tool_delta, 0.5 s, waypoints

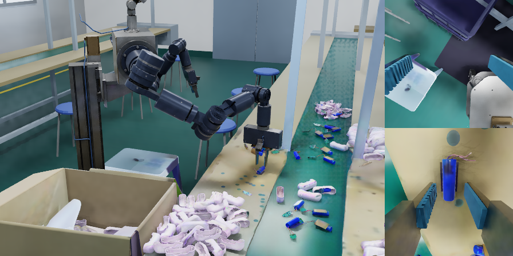R 302 806 1767, 1 100 1, -87 0 50, 33. L 15 699 2517, 27 96 8, 23 2 -97, 91. Base. Camera 852, 0 34 94, 100 0 0

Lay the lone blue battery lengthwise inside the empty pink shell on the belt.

R502496522500500501501 L500500500
